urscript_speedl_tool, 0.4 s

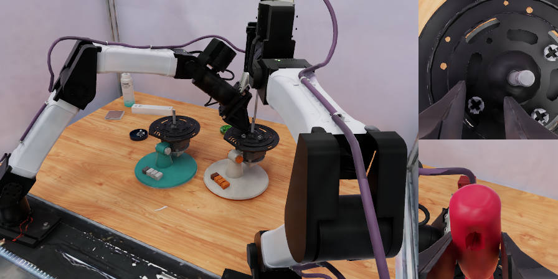R 121 214 708, 8 3 100, 100 2 -8, 28. L 105 428 782, 79 62 0, 1 -2 -100, 26. Camera 585, 0 52 85, 100 -1 0

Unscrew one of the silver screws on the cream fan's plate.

speedl(in_tool([0.000, 0.000, 0.000, 0.00, 0.00, 0.00]), a=5) # right
rq_move(255) # right
speedl(in_tool([0.001, 0.000, 0.000, 0.00, -0.01, 0.00]), a=5) # left
rq_move(176) # left
